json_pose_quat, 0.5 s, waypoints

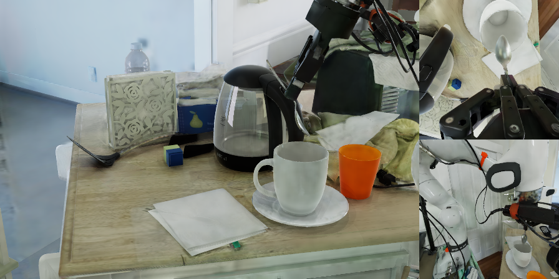R 303 -290 220, 37 14 -92, -29 96 2, 6. Camera 34 573 498, 41 -83 -38, -90 -44 0
{"arm": {"position": [0.303, -0.290, 0.220], "rotation": [0.197, -0.143, 0.969, 0.041], "gripper": 0.006}}

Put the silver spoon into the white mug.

{"arm": {"position": [0.291, -0.285, 0.217], "rotation": [0.229, -0.166, 0.958, 0.039], "gripper": 0.000}}
